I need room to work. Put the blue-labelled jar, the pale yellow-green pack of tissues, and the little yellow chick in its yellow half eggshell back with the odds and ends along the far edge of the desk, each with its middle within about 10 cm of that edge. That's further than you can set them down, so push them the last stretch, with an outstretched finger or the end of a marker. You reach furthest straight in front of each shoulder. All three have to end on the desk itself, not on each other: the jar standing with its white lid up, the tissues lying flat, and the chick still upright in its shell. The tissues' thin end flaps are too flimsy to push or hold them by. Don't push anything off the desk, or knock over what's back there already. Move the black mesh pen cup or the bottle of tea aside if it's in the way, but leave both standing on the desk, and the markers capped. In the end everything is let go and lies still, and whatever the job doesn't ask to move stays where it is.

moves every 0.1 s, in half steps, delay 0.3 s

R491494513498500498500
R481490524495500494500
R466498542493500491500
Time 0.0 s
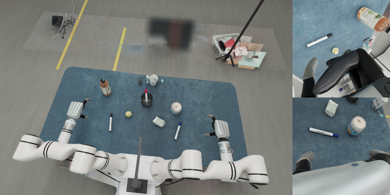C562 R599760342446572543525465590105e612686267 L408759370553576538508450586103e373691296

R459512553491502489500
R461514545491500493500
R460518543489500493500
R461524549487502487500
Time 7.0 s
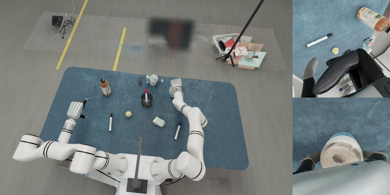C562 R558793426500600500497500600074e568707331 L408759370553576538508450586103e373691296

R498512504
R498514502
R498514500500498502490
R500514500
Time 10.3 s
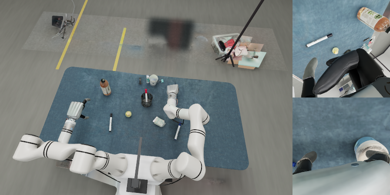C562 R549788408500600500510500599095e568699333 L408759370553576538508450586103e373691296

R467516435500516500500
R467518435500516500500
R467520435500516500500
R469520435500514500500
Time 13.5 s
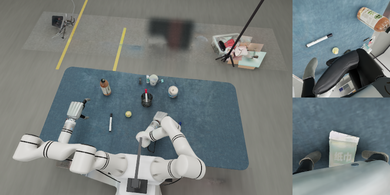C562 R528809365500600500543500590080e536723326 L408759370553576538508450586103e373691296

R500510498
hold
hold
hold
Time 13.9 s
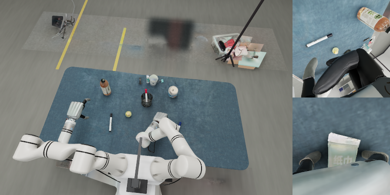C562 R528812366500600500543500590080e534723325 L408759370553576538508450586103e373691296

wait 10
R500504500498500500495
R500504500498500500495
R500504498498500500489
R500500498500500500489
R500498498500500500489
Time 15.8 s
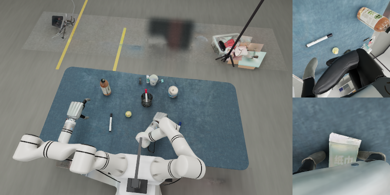C562 R528812365500600500543500590059e534723326 L408759370553576538508450586103e373691296

R500500500500500500489
R500500498500500500489
R498500498500500500489
R498500498500500500495
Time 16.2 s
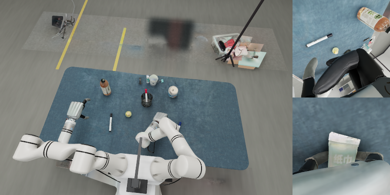C562 R528811365500600500543500590043e534723326 L408759370553576538508450586103e373691296

R500500498500500500495
R513486509500498500495
R524474519500496500505
R544472535500496500500
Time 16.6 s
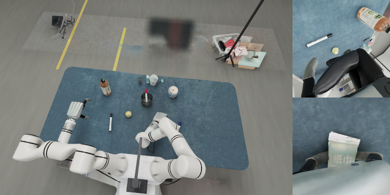C562 R528811365500600500543500590042e535722326 L408759370553576538508450586103e373691296

R553478543500494500500
R555482540500494500500
R555488540500492500500
R557492544500490500500
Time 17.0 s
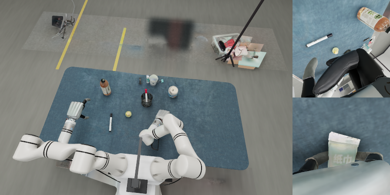C562 R534807369500600499541501591042e541718329 L408759370553576538508450586103e373691296

R561492546502490500500
R541494530500494500500
R541494530500492498500
R549496539500488500500
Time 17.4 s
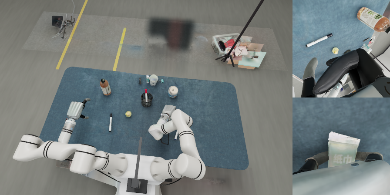C562 R545805378500600500535500594042e551712332 L408759370553576538508450586103e373691296

R563492545500490498500
R544496531500494500500
R544494533502492500500
R552496539500490500500
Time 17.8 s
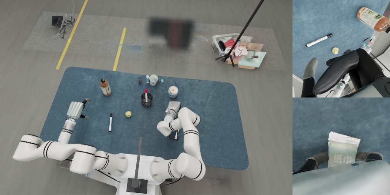C562 R554804385500600499529501596042e560707333 L408759370553576538508450586103e373691296

R566492547502490498500
R544494533502492498500
R544498531500494498500
R551500541500492500500
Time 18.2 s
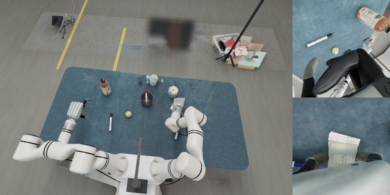C562 R564803392499600500523501597042e567704332 L408759370553576538508450586103e373691296

R566496547502490500500
R548498531500492498500
R545502529500494498500
R546506537500492500500
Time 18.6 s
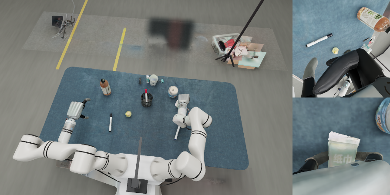C562 R573803400499600500517500598042e572703330 L408759370553576538508450586103e373691296

R556508536500494498500
R532506519
R522510514
R520516518500496500500
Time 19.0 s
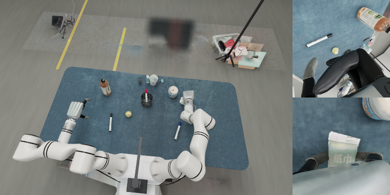C562 R583803407499600500512500599042e576705328 L408759370553576538508450586103e373691296

R526514517
R519512512
R511512509
R504514504
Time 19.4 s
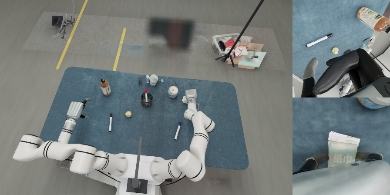C562 R588806411499600500511500599042e577709326 L408759370553576538508450586103e373691296

R504514502500498498500
R502514502
R504512502
R504514502
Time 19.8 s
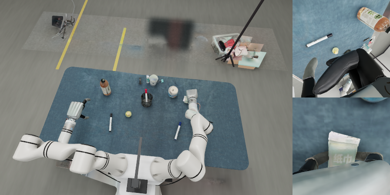C562 R590808412500600500510500600042e576714325 L408759370553576538508450586103e373691296

R504508502
hold
hold
hold
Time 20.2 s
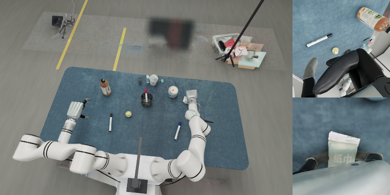C562 R590811412500600500509500600042e574718324 L408759370553576538508450586103e373691296

hold
R500500500500500500540
R500500500500500500540
R500500500500498500522
R500500500500498500507
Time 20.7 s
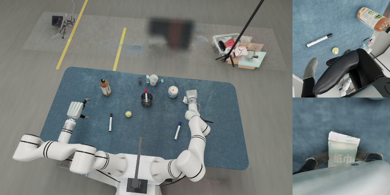C562 R590811412500600500509500600047e574718324 L408759370553576538508450586103e373691296

R502500500500500500505
hold
hold
R500476500
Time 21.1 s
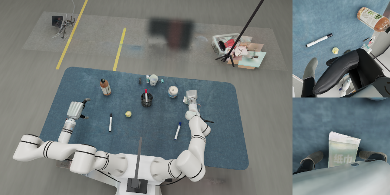C562 R590811412500600500509500600071e574718324 L408759370553576538508450586103e373691296

R500450500
R494440497504496498500
R490448485503492494500
R482464462503490492500
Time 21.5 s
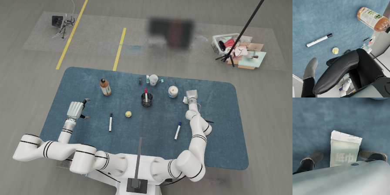C562 R590809412501600499509501600071e576715324 L408759370553576538508450586103e373691296

R478468450505488489500
R473480439505484487500
R471486435506482485500
R476492446505486487500
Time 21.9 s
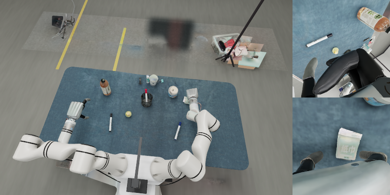C562 R588799407506600502503498600071e581702326 L408759370553576538508450586103e373691296

R476498444504484485500
R475498438508480481500
R476504442507482487500
R474504443505482487500
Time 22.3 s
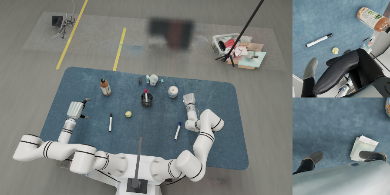C562 R583796396516598507491494599071e584699325 L408759370553576538508450586103e373691296

R473502439508478481500
R474508448505484487500
R476508448504484485500
R475502440508478481500
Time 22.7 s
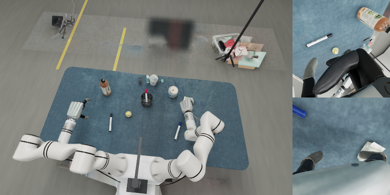C562 R578796384527595516476491597071e585702323 L408759370553576538508450586103e373691296

R476508448503482488500
R478506450505484487500
R474504443508480483500
R474510447503484490500
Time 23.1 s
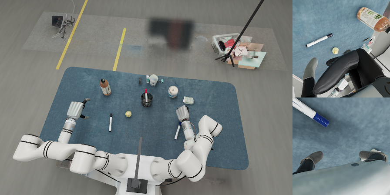C562 R574797373536590523463491592071e585709321 L408759370553576538508450586103e373691296

R476506448505484487500e504534479
R473504441508480483500e501542472
R474510445503484490500
R476508448505484487500
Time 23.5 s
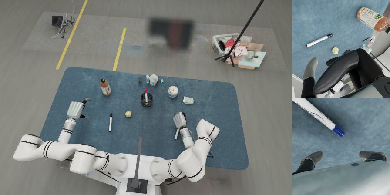C562 R570798364543584532451492587071e584716319 L408759370553576538508450586103e373691296

R473506439506482483500
R471512435505482487500
R474512445505484491500
R479512452503488492500e510528461
